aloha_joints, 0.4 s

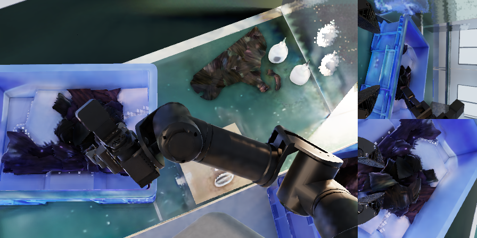R joints -38 -13 49 -100 -91 58 -70, 469 55 108, 53 21 -82, 37 -93 0, 48. L joints 74 6 7 -148 9 -4 -5, 259 232 190, 95 -12 -29, -12 -99 3, 92. Camera 134 2 1101, 30 -12 -95, -38 -93 0
[1.294, 0.104, 0.120, -2.579, 0.163, -0.063, -0.085, 1.00, -0.671, -0.233, 0.849, -1.745, -1.590, 1.018, -1.229, 0.52]

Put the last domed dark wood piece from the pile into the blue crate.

[1.294, 0.104, 0.120, -2.579, 0.163, -0.063, -0.085, 1.00, -0.679, -0.311, 0.826, -1.971, -1.690, 0.975, -1.356, 0.53]
